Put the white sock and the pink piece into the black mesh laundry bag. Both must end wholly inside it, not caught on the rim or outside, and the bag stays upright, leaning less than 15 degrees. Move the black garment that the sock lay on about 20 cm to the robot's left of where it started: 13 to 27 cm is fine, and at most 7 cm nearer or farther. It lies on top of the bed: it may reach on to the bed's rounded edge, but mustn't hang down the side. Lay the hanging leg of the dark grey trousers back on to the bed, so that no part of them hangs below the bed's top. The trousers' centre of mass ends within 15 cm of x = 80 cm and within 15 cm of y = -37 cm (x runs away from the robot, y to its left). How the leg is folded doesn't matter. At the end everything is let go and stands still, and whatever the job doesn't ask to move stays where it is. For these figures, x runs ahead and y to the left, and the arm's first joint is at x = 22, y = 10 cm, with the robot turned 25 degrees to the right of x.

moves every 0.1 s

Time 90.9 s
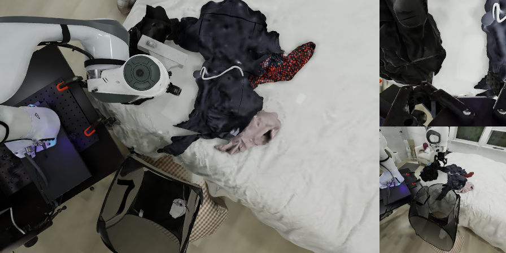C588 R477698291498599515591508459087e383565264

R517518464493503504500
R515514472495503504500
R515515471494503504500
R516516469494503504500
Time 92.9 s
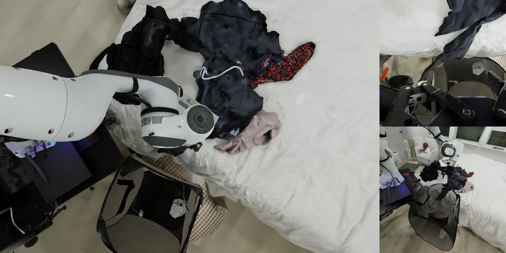C588 R490717243480597485581508442087e409580262

R508508494
R508507495499499502500
R508507495
R507507495499499501500
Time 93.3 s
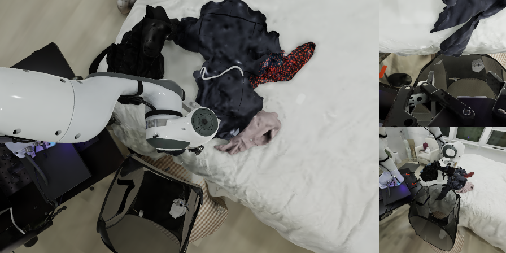C588 R491718240478596483580508441087e411582262

R506507498
R505506500
R505505503
R504504504
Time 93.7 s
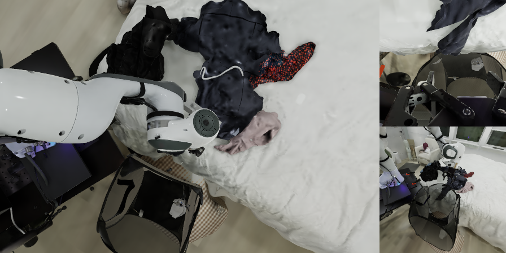C588 R492718239478596482580508441087e412583262

R504503504
R503503504
R502503504
R501502504
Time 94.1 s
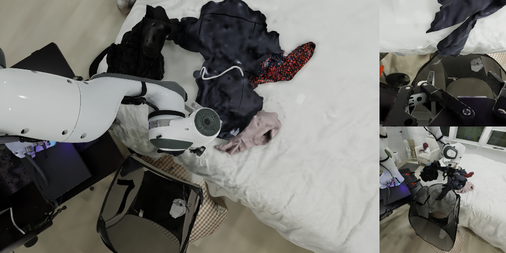C588 R493719239478596482580508441087e412584262

R501501502
hold
hold
hold
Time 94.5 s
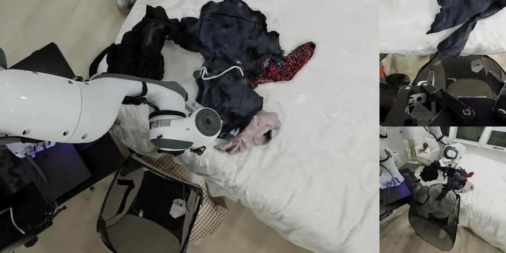C588 R493719240478596483580508441087e413584262

hold
hold
hold
hold
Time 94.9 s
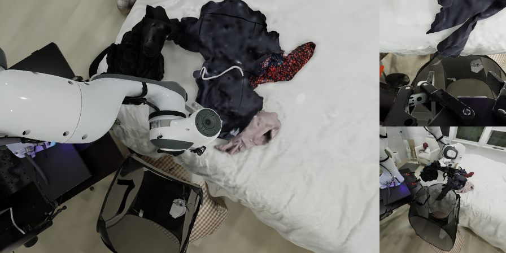C588 R493719239478596483581508442087e413584261

R496514499501503500500
R493529497501506500500
R491538497501508500500
R491547496501509499500
R493551496500510498500
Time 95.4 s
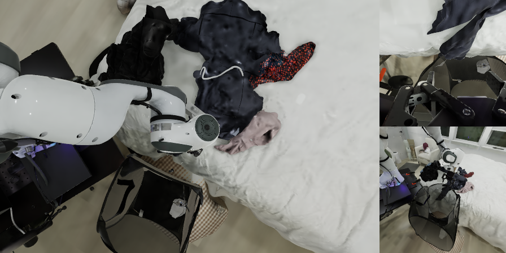C588 R489729238474595485578512438087e417588261

R495549496500510497500
R495548496499508497500
R496544496499506496500
R497539496499505496500
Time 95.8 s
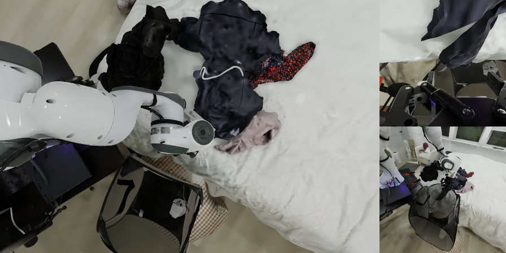C588 R486742237473595487575512435087e422594261

R498533497499504496500
R500522498499504496500
R501517498500504496500
R502515499500504496500
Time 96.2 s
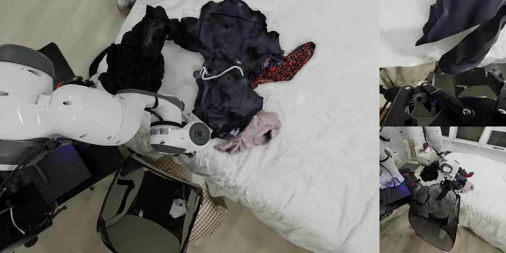C588 R485749236473595487574512434087e424598261

R502514499500504496500
R502514499499503497500
R502514499499503497500
R503514499499503497500
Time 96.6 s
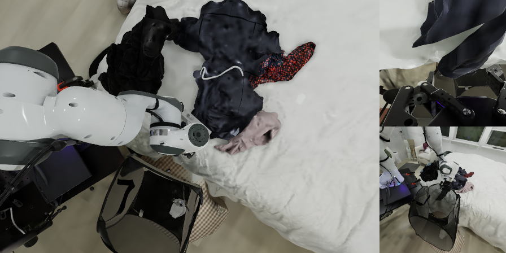C588 R484752236473595487574512434087e425600261

R503513499500503496500
R504512499500503496500
R504509499500503496460
R505507500500502496460
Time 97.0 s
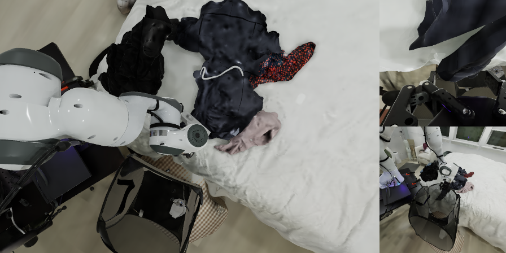C588 R483754235473595487574512434078e426601260

R505505500499502496460
R505504501499502497460
R503504501500502497460
R500505503500502498460
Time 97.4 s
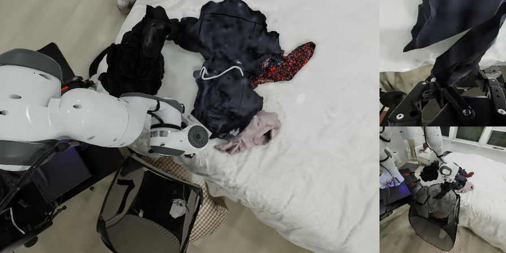C588 R485753234474596487574511433054e426601260

R498507504500502498460
R497509505500502498460
R497509505500502498460
R497509505500502498460
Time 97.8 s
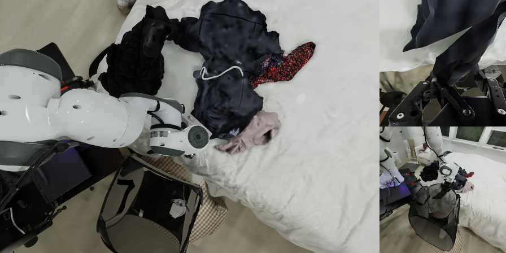C588 R485753234474596487574510433053e426601260

R497509505
R497509505
R497509505
R497509505
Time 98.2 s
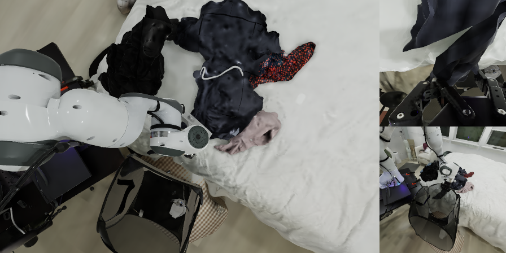C588 R485753234474596487574510433053e426601260

R497509505
R497509505
R497509505
R497509505
R497509505
R497509505
R497509505
R497509505
R497509505
R497509505
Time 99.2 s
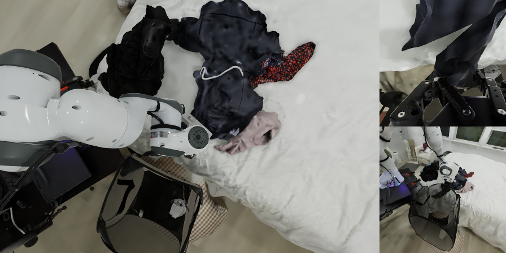C588 R485753234475596487573510433046e426601260

R497510506500501499460
R497510508500501499460
R499508507500501498466
R499505505500502498474
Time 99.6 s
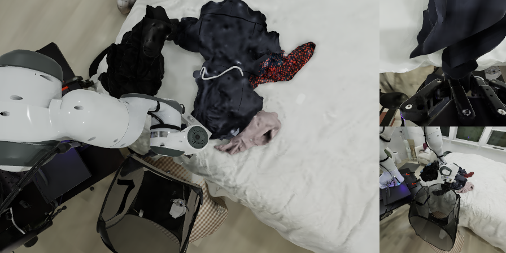C588 R485754234475596487574510433017e426602260

R498505505500502499480
R496504505500502499486
R496504505500501500486
R496504505500501500486
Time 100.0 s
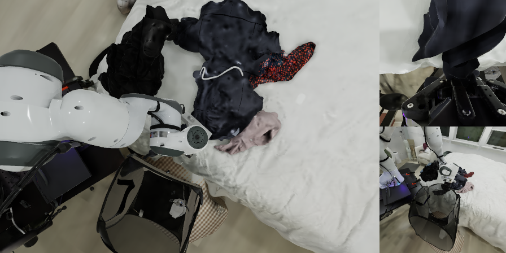C588 R485754234475596487573510433014e426602260

R496504505
R496504505
R496504505
R496504505
R496504505
R498487508
R499471512
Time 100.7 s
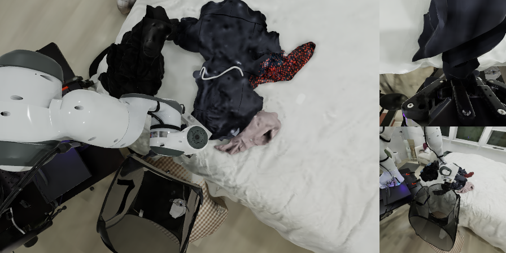C588 R485754234476596487573510433014e426601260

R500454516
R501440521
R500430524500503499490
R498425525499505499490
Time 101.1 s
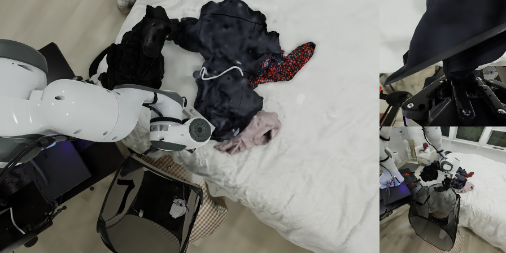C588 R488743241477597488574509433014e422595263

R496429527499506499490
R495435531499506499490
R495452536500506499490
R496466539500506499490
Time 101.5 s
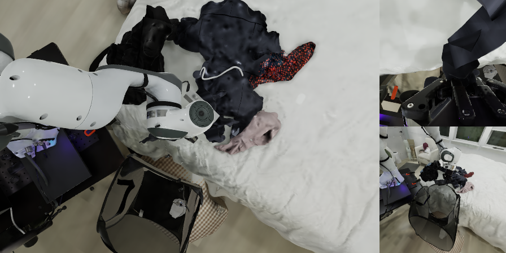C588 R490728253479597489571508430014e415586266

R495478529499505500490
R498488529499505500490
R500494530499506500490
R501494523500505500490
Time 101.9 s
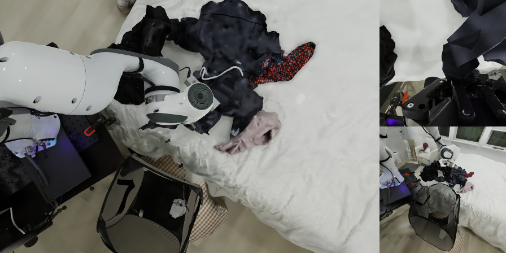C588 R490726264480597490569507428014e413585270

R504500521499504500490
R507504518499504500490
R510507516499504500490
R511505511499503500490
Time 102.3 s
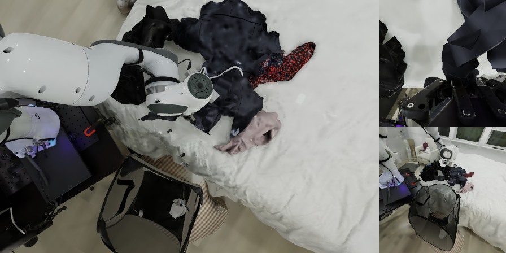C588 R490729271479597491567508426014e414587273

R511506508
R512505506
R512504505
R512503505
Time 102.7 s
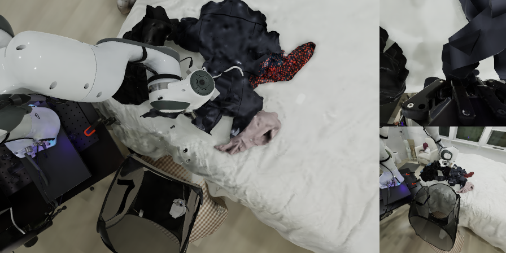C588 R491732273478597491567508426014e416589274

R512502505
R512501505
R512501505
R512500504
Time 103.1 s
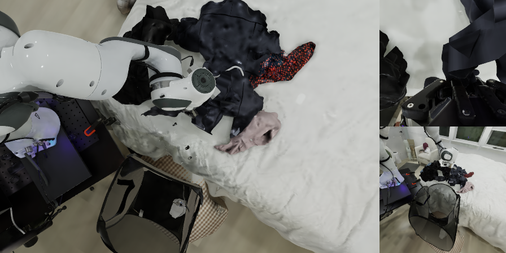C588 R491734275478597491567508426014e417591275

R511498502
R511496500
R511494499
R511493499
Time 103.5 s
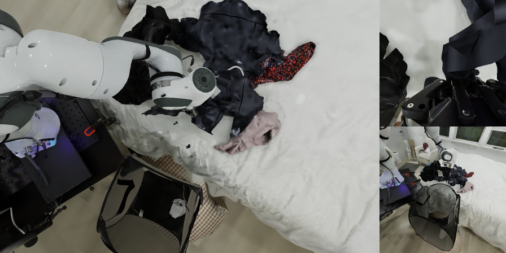C588 R492735276478597491567508426014e418592275

R510493499
R509494498
R505496498
R502497497
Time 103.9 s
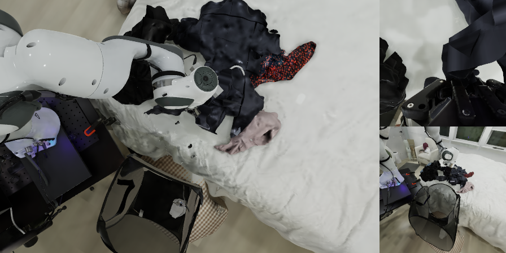C588 R494734276479597491566507425014e418592275

R500499497
R499499498
R498499499
R498500499
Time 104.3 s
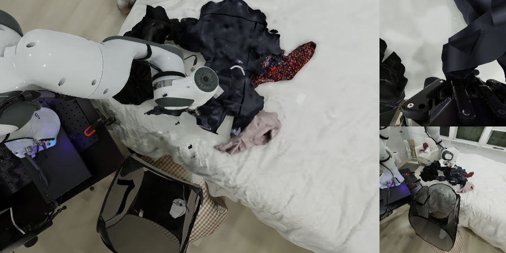C588 R494734276480597491566507425014e418592275

R498500500
R498500500
R498500499
R498500499
R498500499
R498500500
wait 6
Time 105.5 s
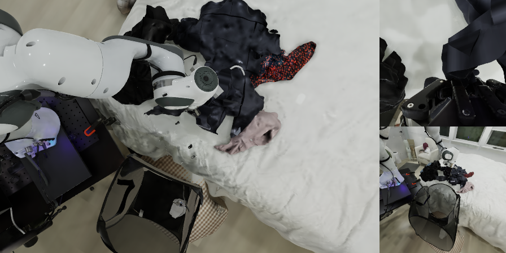C588 R494734276479597490566507425014e418592276

R499500500500500500540
R499500500500500500540
R499500500500500500540
R500500499500500500540
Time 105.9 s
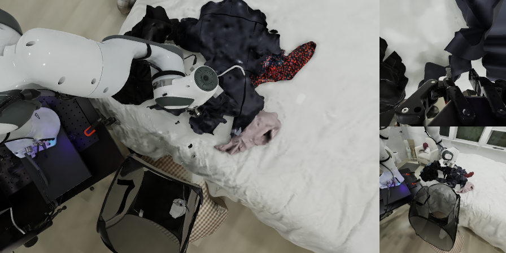C588 R494734276479597490566507425039e418592276

R500500499500500500540
R500500499500501500530
R500500499500501500520
R500500499500500500511
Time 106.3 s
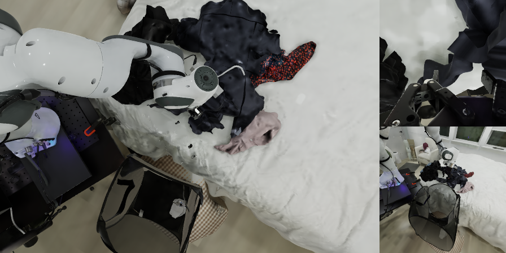C588 R494734276479597490566507425074e418592276

hold
hold
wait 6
R500477499
R500454499
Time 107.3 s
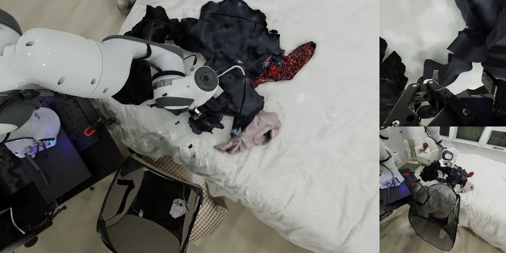C588 R494732275479597490566507425074e417591275

R500432498
R501417499
R509420489501502497500
R517429479501504495500
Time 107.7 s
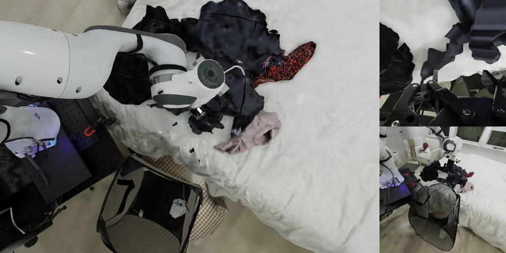C588 R497712274480598492564507424074e410583273

R525455468501507493500
R530478464502508493500
R532495464503509492500
R526503476503506494500
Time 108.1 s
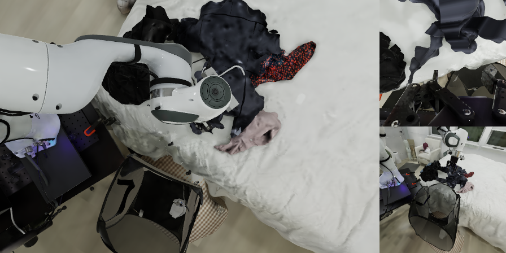C588 R503702263486599495557504418074e407579269

R532507478503506493500
R537510477503506492500
R543511473503507490500
R536510478503504492500
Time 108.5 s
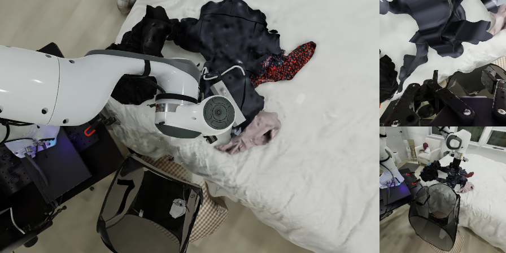C588 R510704256492600498550503413074e410582266

R537512476503504492500
R539513475503505491500
R544515471503506490500
R536513477502504492500
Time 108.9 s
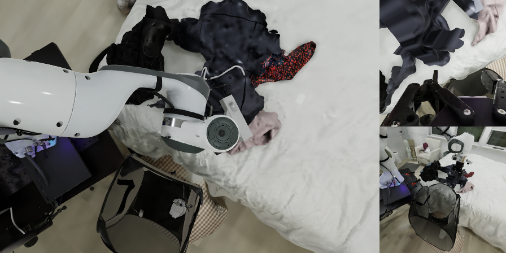C588 R517706248498600501543502410074e414585264

R537517476502504492500
R538519475503505491500
R541521474503506490500
R535518478502504492500
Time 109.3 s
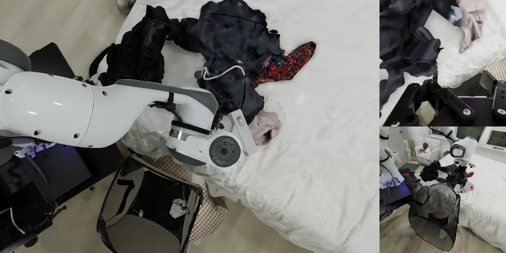C588 R525711240505600503536501407074e418590261

R532518481502503492500
R530516486502502493500
R529515489502502493500
R526513490502502494500
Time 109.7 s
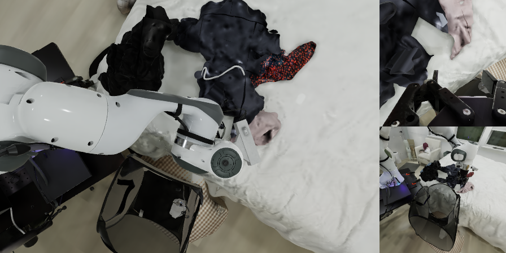C588 R530715234509600504532501405074e422594259

R524512492502501494500
R522510493502500494500
R520509495501500495500
R519508495501500495500
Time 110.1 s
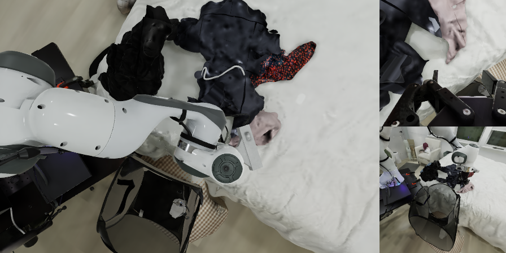C588 R533717232511599504529501404074e424597258

R519508496501500495500
R519508496502500495500
R516507497501499495500
R514505499501499496500
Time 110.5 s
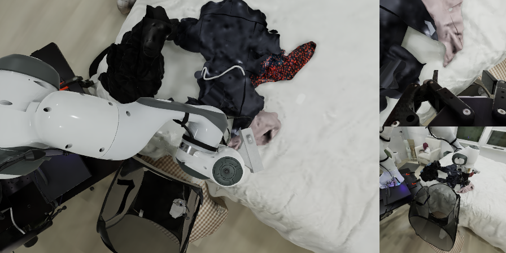C588 R534718230513599504527500404074e425599257

R513504500501498496500
R512503502501498497500
R512503502501498497500
R511503502501498497500
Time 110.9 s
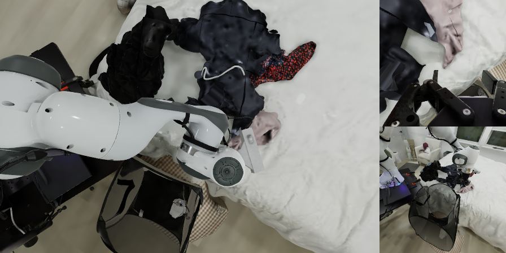C588 R536718230514599505528501404074e425599257

R509503501501498497500
R506503500
R503502499
hold
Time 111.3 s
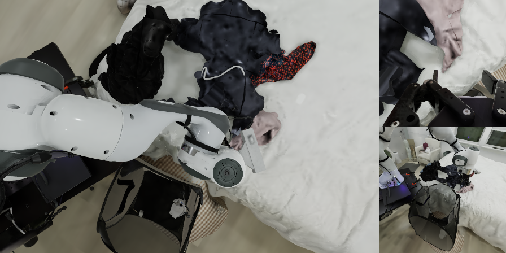C588 R538719230516599506529501404074e426601256

hold
R500498501
R499499501
hold
R498499501
R498499501
R498499501
R498499501
R498499501
R502514501
R505529502
R507537502499500500500
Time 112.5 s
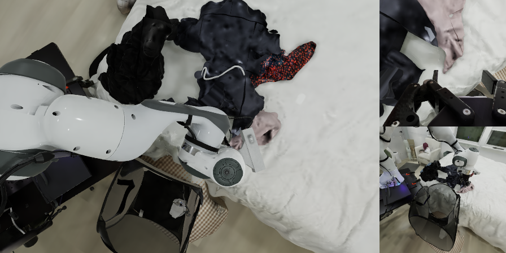C588 R538722231516599506529501404074e427603256

R511545501
R515549500
R516545500498499499500
R517546499
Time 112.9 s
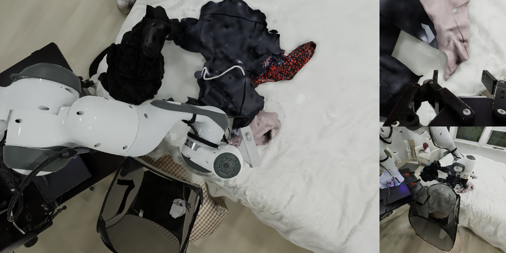C588 R539735232515599505529500404074e431611257

R518547499
R517542499
R516538498
R515534498
